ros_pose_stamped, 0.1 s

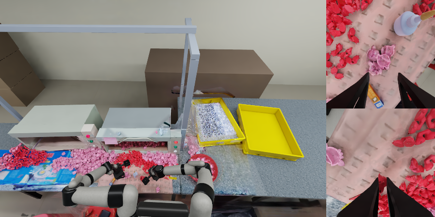R 318 77 33, -1 0 -100, 72 70 0, 12. L 318 336 64, 7 -26 -96, -82 -56 9, 47. Camera -105 -12 1255, 69 4 -72, 4 -100 -1
right_pose: {position: {x: 0.3178, y: 0.0766, z: 0.0326}, orientation: {x: -0.390, y: -0.921, z: 0.001, w: 0.003}}
right_gripper: {position: 0.0121}
left_pose: {position: {x: 0.3181, y: 0.3356, z: 0.0637}, orientation: {x: 0.878, y: -0.459, z: 0.092, w: 0.099}}
left_gripper: {position: 0.0471}

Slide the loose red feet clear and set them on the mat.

right_pose: {position: {x: 0.3159, y: 0.0788, z: 0.0240}, orientation: {x: -0.387, y: -0.922, z: -0.002, w: 0.004}}
right_gripper: {position: 0.0076}
left_pose: {position: {x: 0.3167, y: 0.3322, z: 0.0540}, orientation: {x: 0.878, y: -0.459, z: 0.094, w: 0.100}}
left_gripper: {position: 0.0483}
